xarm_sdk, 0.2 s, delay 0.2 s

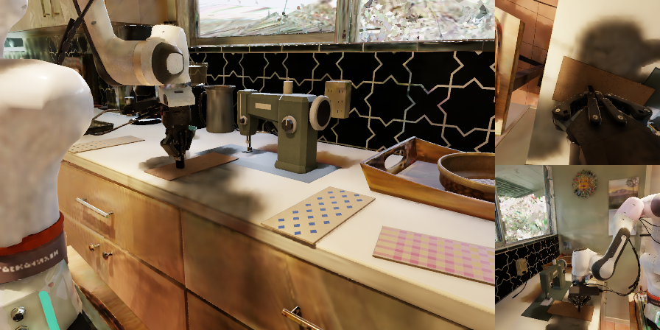R 413 231 17, 4 3 -100, 90 42 5, 0. Camera -74 -563 293, 65 70 -29, 73 -68 0
arm.set_servo_cartesian([413.3, 231.0, 16.8, 177.2, -0.6, 115.2])
arm.set_gripper_position(2)

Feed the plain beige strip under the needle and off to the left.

arm.set_servo_cartesian([421.8, 233.0, 9.6, 178.4, 9.8, 114.7])
arm.set_gripper_position(0)
